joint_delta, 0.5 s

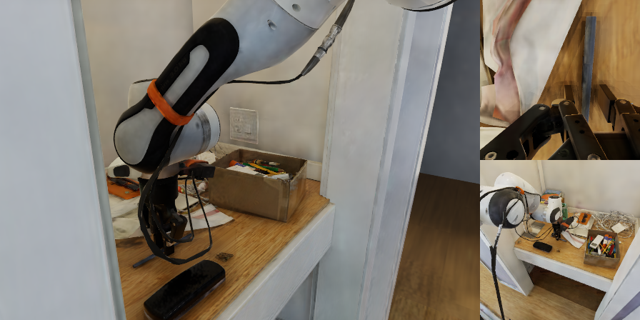R joints 5 51 0 -87 0 137 -83, 703 64 12, 0 0 -100, -100 3 0, 31. Camera 202 413 413, 60 -72 -33, -77 -64 0

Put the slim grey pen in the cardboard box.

R498500502500500500500469
